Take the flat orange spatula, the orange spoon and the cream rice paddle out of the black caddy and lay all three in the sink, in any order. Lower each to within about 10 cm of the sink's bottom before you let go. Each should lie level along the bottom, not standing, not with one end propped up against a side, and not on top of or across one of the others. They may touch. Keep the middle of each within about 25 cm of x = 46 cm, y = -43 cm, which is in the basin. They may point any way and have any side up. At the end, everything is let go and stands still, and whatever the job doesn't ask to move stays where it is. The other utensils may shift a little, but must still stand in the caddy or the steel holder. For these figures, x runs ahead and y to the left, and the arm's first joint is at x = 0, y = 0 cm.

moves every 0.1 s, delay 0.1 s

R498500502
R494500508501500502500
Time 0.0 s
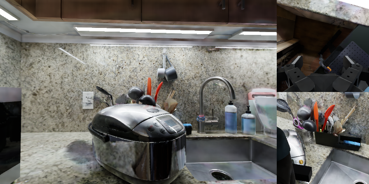C500 R580486293502600499596499528085

R487500518502499504500
R478500531503499507500
R469500545504498510500
R460500559506498512500
R453501573507497515500
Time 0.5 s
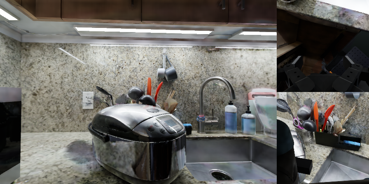C500 R574486301495600502596504529085

R448501586509496517500
R445501599511495519500
R445502609514494520500
R446502619516493521500
R460502593513495516500
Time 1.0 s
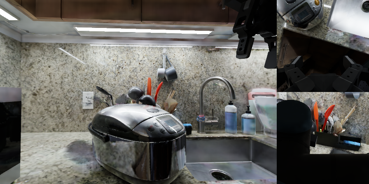C500 R557486329476596513592518535085

R462503599515494516500
R466504604517493517500
R467506617520492518500
R470508627524491519500
R479507599519493514500
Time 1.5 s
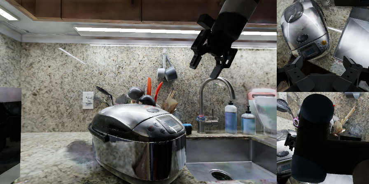C500 R546487362457586527585527546085

R485509600521492514500
R491511600523491513500
R496514606526490513500
R502517609529489513500
R509521606531489512500
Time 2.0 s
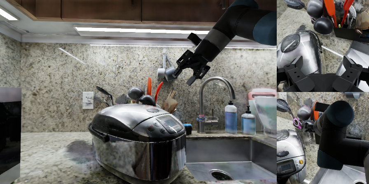C500 R541489393442570541575526560085

R516524598532490510500
R521527588532490508500
R526529577532491507500
R528531566530491505500
R530532555529492504500
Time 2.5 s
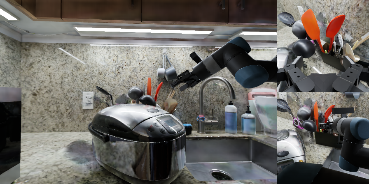C500 R546496421431548555566511574085

R530532545527492502500
R529531535524493501500
R527529527522494500500
R524527520518495500500
R520523515514497500500
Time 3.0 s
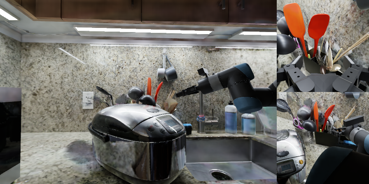C500 R554504433426531560560491579085

R515517510510498500500
R510512506506499500500
R506508504504499500500
R503506502
R502504501
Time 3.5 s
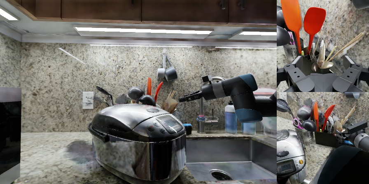C500 R558508435425526561559484579085

R501503501
R501502500
hold
hold
hold
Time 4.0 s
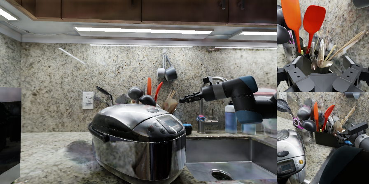C500 R558509436425525561558484580085

hold
R495499503499501500460
R490499507498501501460
R486498511498501501460
R483498513
R485499511498501501460
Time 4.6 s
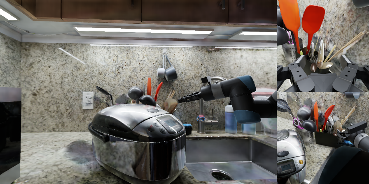C500 R556509437425526561559485579060

R485500510499501501466
R485502510499501501479
R485503510500500500481
R486504510500500500489
R487504509
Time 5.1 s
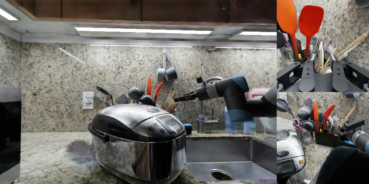C500 R552509441425526561560486579026

R488504508
R488504507
R489503507
R490503506
R491503506
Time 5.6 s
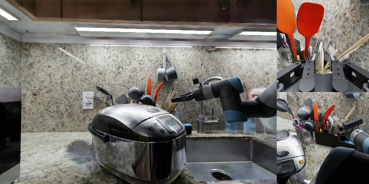C500 R549510443425526561560486579026

R491503505
R492502504
R493502504
R493502503
R494502503
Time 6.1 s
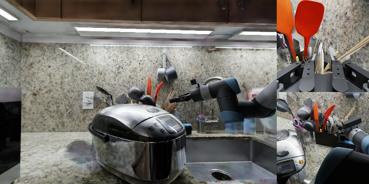C500 R548510445425526561560486579026

R494502503
R494502503
R494502503
R495501502
R495501502
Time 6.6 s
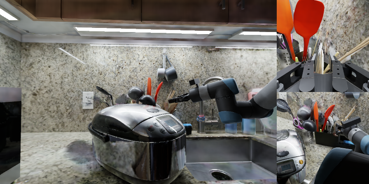C500 R546511446425526561560486579026

R495501502
R495502502
R495502502
R494502502
R494502502
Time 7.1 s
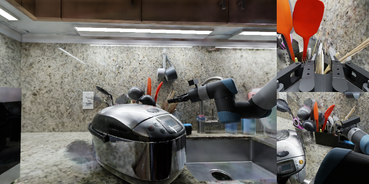C500 R546511446425526561560486579026

R495501502
R496501501
R497501501500500500474
R498500500500500500474
R498500500500500500474
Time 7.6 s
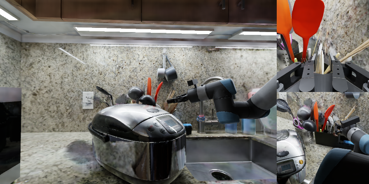C500 R545511447425526561560486579026

R498500500
R498500500500500500484
R499501499500500500495
R499501499500500500495
R500500499500500500495
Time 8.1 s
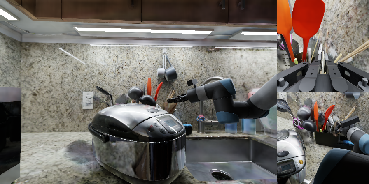C500 R544511447425526561560486579006

hold
hold
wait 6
R505487497
R518453488500501502495
R535409473501502505495
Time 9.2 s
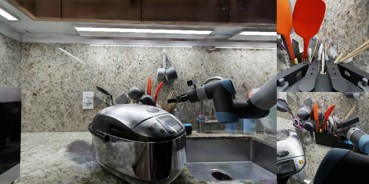C500 R545510446425526561560486579006

R552368454502502507495
R545384458502502506495
R550375444503502506495
R536409456503502504495
R536410449503502504495
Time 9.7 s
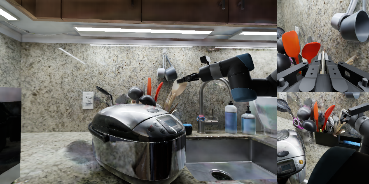C500 R558477434425520563562489577006

R530426454503502504495
R522445465502501503495
R515463477
R509478487
R505487494
